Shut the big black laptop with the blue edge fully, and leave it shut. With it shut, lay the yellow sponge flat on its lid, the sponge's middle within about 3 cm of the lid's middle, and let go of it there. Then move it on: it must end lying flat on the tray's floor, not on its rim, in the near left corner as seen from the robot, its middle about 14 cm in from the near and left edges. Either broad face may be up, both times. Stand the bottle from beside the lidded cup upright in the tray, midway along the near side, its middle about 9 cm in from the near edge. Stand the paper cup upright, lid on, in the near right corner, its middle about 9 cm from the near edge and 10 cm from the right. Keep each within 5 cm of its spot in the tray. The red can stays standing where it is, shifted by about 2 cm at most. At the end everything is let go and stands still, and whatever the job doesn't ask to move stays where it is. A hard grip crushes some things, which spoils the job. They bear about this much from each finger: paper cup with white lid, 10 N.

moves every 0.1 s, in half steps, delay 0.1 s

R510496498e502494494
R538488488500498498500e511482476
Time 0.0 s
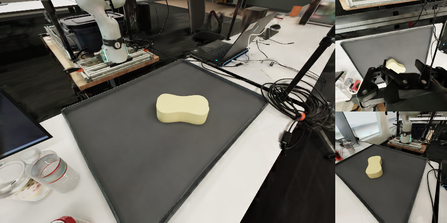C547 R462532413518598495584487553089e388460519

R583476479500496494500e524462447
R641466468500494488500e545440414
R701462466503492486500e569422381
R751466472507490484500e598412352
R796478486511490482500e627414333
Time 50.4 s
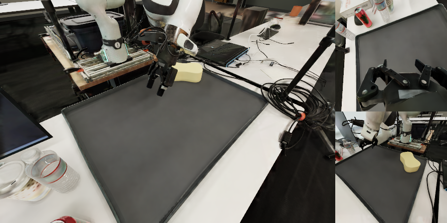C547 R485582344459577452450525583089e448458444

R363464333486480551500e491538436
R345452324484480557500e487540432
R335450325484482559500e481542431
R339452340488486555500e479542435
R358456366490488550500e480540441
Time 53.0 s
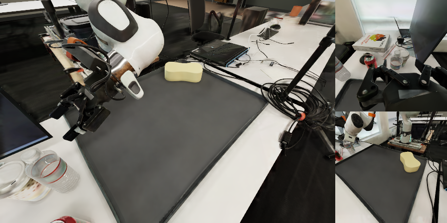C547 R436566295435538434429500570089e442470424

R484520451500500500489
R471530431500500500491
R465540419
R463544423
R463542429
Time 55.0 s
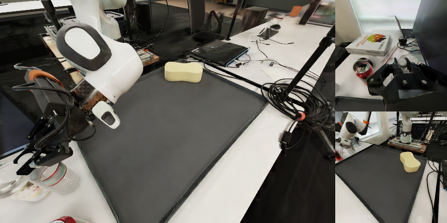C547 R423575277434538434429499571031e438482413

R508504502500500500469
R504504504
R502504504
R498504502
R498504502
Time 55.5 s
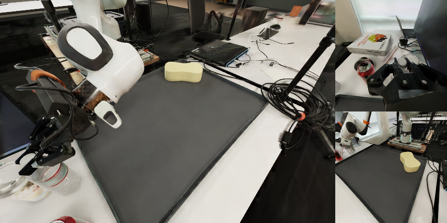C547 R424575277435537434428499570031e439482413

R494490506
R492476508
R494450506
R494424506
R502402500
R510390494
R508414498
R506442502
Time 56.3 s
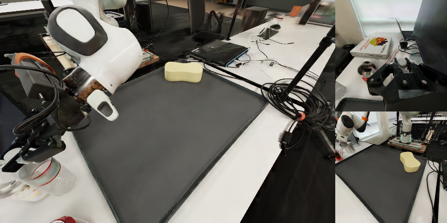C547 R425564275435537433429501570031e438478415

R502470508
R498484510
R496488508
R496488508
R496490508
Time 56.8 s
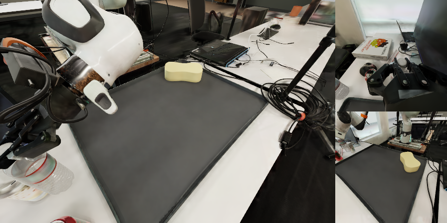C547 R426560275435538434428500570031e438476417

R494494506
R494498506
R494502504
R496502502
hold
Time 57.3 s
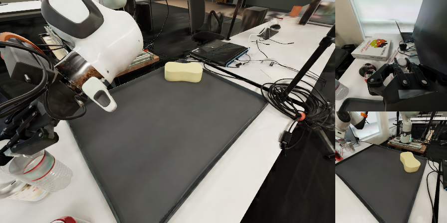C547 R425559276435538434429499570031e438475417

hold
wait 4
R509500524
R516500549
R525500575
R530496593
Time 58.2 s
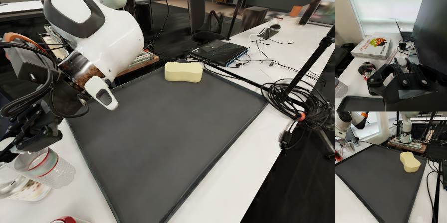C547 R426560279435539435429498570030e438474419

R532494601
R532492605494498500490
R530490605494498500490
R526490603494498500490
R524490601494500500490
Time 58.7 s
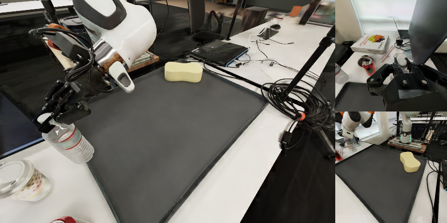C547 R432561296435540435429498570030e439465427

R524490599492500500490
R526490597492500500490
R528490597492498500490
R528490595494498500490
R526488593494498498490
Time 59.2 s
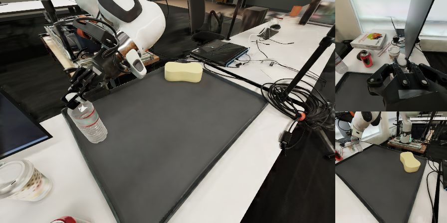C547 R438561314434539435429497570030e439458437

R526488593494500498490
R526490595494500498490
R526490595494502496490
R528492595494502496490
R528492595494502496490
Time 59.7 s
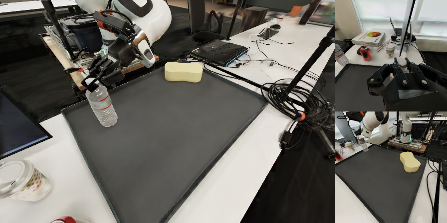C547 R443561331435538434428497569030e438453447

R528492593494502496490
R530492593494502496490
R530492593494502496490
R530490591494502496490
R532490591494502494490
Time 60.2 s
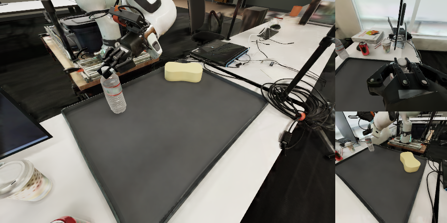C547 R448561349435538434428497569030e437449455

R532492591494502494490
R532492589494502494490
R534492589494502494490
R536492589494502494490
R536492587494502494490
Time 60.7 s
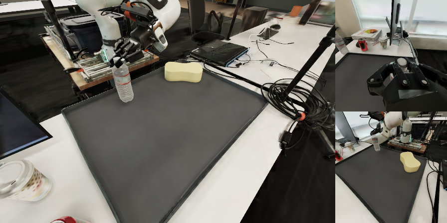C547 R454561367435538434428497570030e436447463

R536492587494502494490
R538492587496502494490
R538492587496502494490
R540500586496502494490
R540506586494500494490
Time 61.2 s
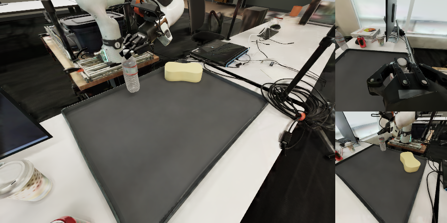C547 R459561384434537435429496570030e435446469

R539512582494500494490
R539532576494500494490
R537548569496502494490
R536562561496502494490
R530562539496504494490
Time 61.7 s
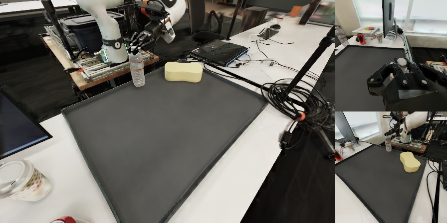C547 R463565400435537433428498569030e437446472

R527558521496504496490
R522544505498504496490
R524534497498504496490
R528522493498502494540
R530514491496502494540
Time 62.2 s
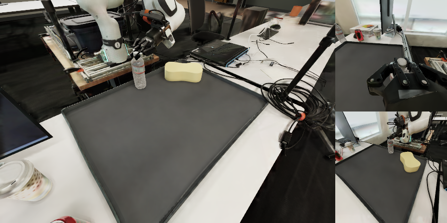C547 R463573404435537434428497570030e443448469

R530510491496502494540
R530508491496502494540
R528508491496502494540
R528508491496502494534
R524508491496502496525
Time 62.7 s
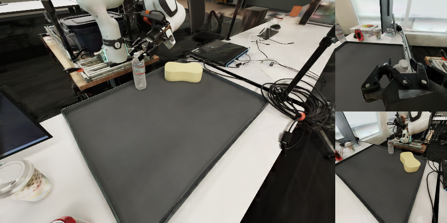C547 R464573404435537434429498570068e444448468

R518508493498500498516
R508506494498500500507
R502502496
R498498496
R498496498
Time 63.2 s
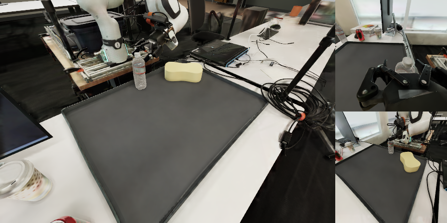C547 R467575404434537434429500571089e446449466

R498496500
R498496500
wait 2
R511480514
R523462527
R546430538
R562406546
R571388521
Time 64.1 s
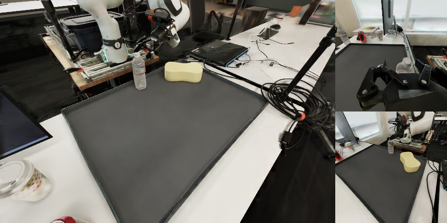C547 R470570405435535433428501570089e445449468

R570380493506502500500
R545416486508502500500
R522454491508504500500
R502486500510504502500
R492502504510504502500
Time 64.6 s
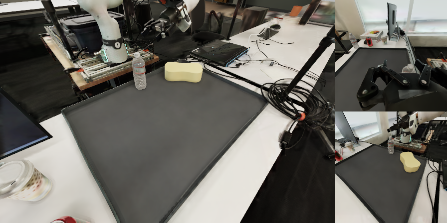C547 R481553404437535431427503569089e440447473

R490506504508504502500
R490506504508506502500
R494504502506504502500
hold
hold
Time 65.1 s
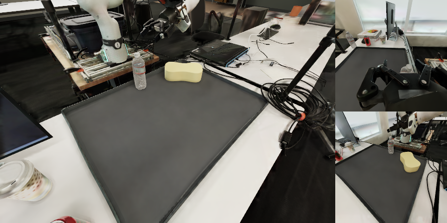C547 R480553405435536434429500570089e440447473

R504500504
R504500504
hold
hold
hold
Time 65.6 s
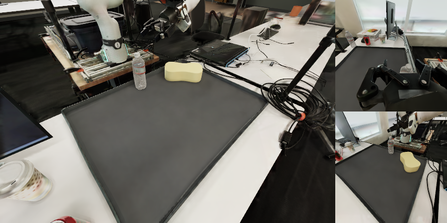C547 R480553405435537434429500570089e440447473

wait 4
R504502492502500498500e502500496
R515510471504502496500e513506481
R528520439506506494500e532514459
R542538394508510492500e553526430
R550558344510514492500e574544395
R544580296510518492500e588564362
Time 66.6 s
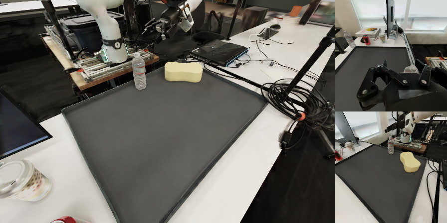C547 R483553398434541437432501573089e442448469

R522602253510520494500e591586336
R512588307508516496500e573574369
R487598288504516498500e562590359
R458604265500516500500e550608352
R469580317498510500500e537588386
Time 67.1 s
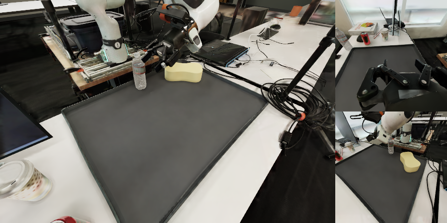C547 R482566361428547448442501581089e452459447

R429594287498514502500e525608371
R388606268496514504500e512628363
R414584317496508504500e510606394
R376596305494510508500e495624386
R352600308494508512500e485636388
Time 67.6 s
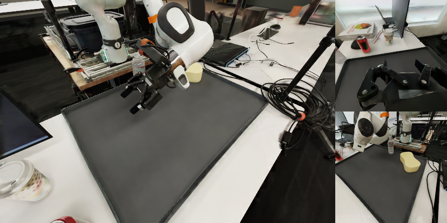C547 R464579324423546456451502587089e453475425

R326602305493508516500e474650391
R370582355494504512500e481620419
R371580373497502514500e475620429
R388568392497498514500e478610443
R400556406497496516500e480600455
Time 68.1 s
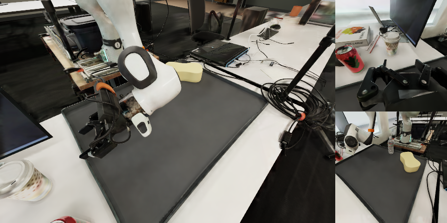C547 R433593298417540462459501591089e446493409

R425546427496496512500e487582467
R462534450498494510500e495558480
R493522468498492506500
R513512477498490506500
R517508483498490506500
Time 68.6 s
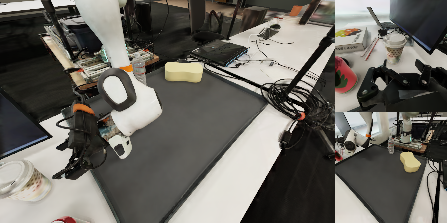C547 R419599289414537463461500592089e443503404

R515506487498490506500
R514508489500492506500
R510510492500494504500
R504508494500496504500
R500502494
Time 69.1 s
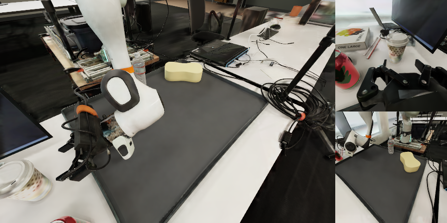C547 R421600288415535461458500591089e444505404

R498500496
R498498498
hold
hold
hold
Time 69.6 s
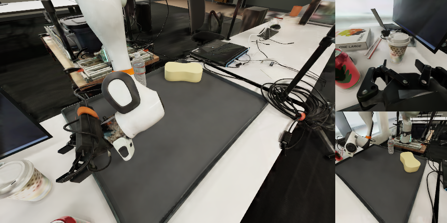C547 R421600287415534460457500590089e444506404

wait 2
R488506488
R475512475
R454522462
R438532452
R430536453
R428536455
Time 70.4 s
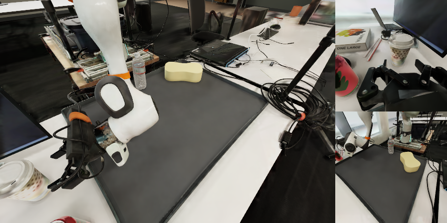C547 R416601283415534460457499590089e442509403

R436534461
R444530464
R453526468
R459522472
R465518477
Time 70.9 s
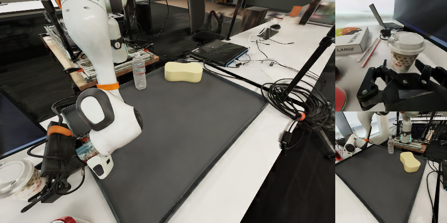C547 R405606277415534460457499590089e437517400

R469516483
R478510491
R484508499
R490504500498500498489
R494504500498500498489
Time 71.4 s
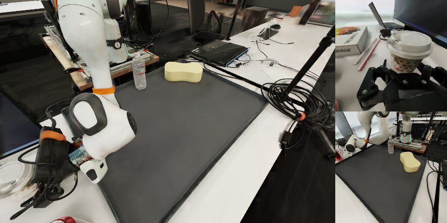C547 R401608275415534460457499590087e435520399

R494504500498500498491
R492504500
R492504502
R492504502
R492504502
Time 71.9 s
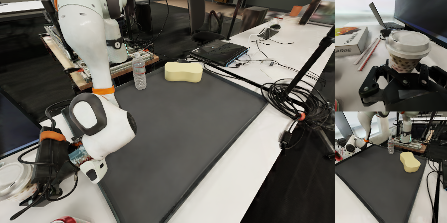C547 R400608275415534460457499590077e435520399

R494504502
R498504504
R500502504
R502492506
R502480506
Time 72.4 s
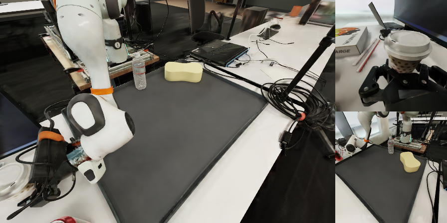C547 R399609275415534460457500590077e434520399

R502468506
R502458506
R502450506
R502448506
R506438504
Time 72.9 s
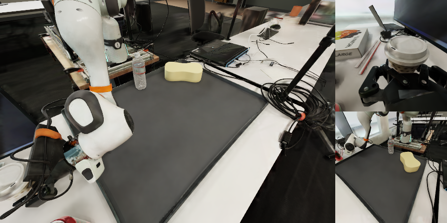C547 R399605274415534459457501590077e434517399

R508430500
R510422498
R510416498506500500500
R508436504508500500500
R504460510508502500500
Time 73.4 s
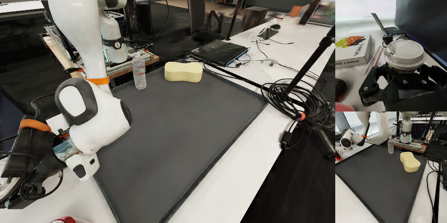C547 R400593271416533458456503590077e434511400

R503482516508502500500
R501494518508504500500
R501496516508504500500
R501492514508504500500
R501490514506504500500
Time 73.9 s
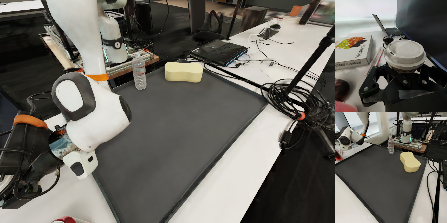C547 R401591271416533458456502590077e434509401

R498490512504504500500
R498492510
R498498506
hold
hold
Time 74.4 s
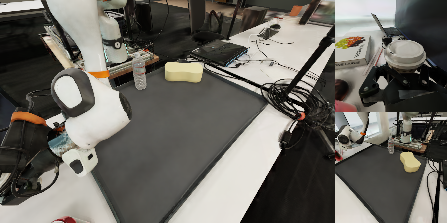C547 R401589273415534460457500590077e434507401

hold
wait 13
R524500507
R547500518
R571500531
R586498543
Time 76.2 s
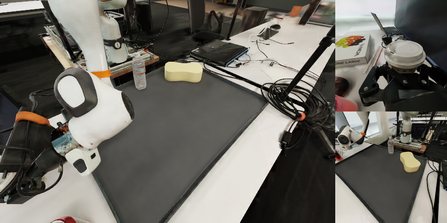C547 R404590274415535460457500590077e435507401

R586496549
R586494555
R582490559
R574488557
R573488563
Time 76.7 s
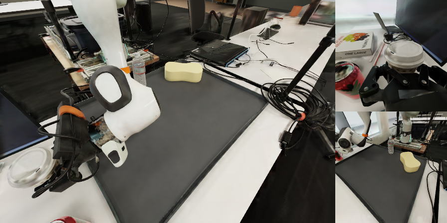C547 R421591280415534459457500590077e443506403

R571488567500504500500
R567488569
R551488584500512500500
R536488597500516502500
R522490597500518502500
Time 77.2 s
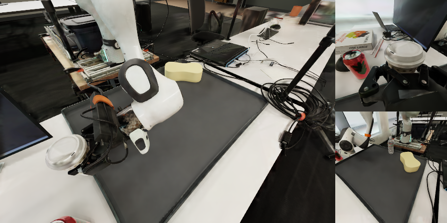C547 R435592290414535462460500592077e449503406

R498490600500522502500
R476490605500526500500
R462488602498526500500
R452488602498528500500
R448488602498528500500
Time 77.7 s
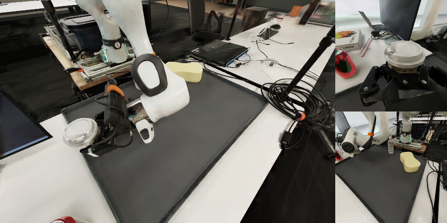C547 R435592306409535476474499597077e451499409

R448488598498528500500
R444488600498528500500
R442488600498528500500
R444490598498528500500
R444490600498528498500
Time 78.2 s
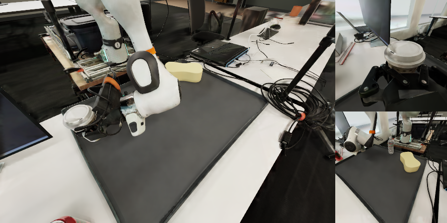C547 R426593321406534493492499600077e449494410

R444490602498528498500
R446488598498528498500
R446488600498528500500
R446488602498530500500
R450490598498528500500
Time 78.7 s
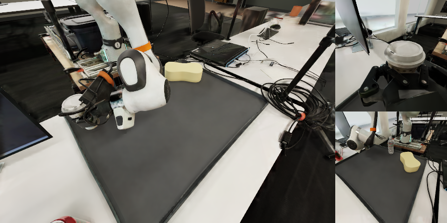C547 R418594337406534510510499600077e446490411

R450498596498524498500
R448508596498522498500
R457506580496516500500
R463520572496510498500
R467534565496504498500
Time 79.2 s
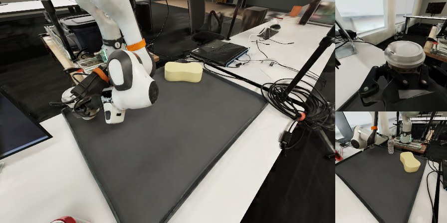C547 R410596351408532523524498597077e443486411

R476540549496502496500
R483540535496500496500
R489536518496500496500
R492534508494500496500
R492536502496500496500
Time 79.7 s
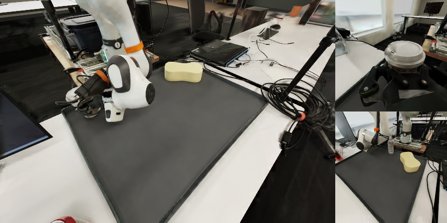C547 R407602358409532524525498597077e442486411

R492538502
R492530500496500498511
R492522498496500498511
R492516494494500498509
R494512492494500498500
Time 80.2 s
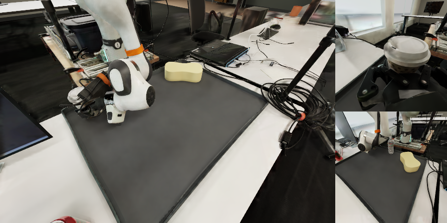C547 R407605360409533524525498597088e442488410

R494510492494500498500
R492510492
R492508492
R492506494
R494502496
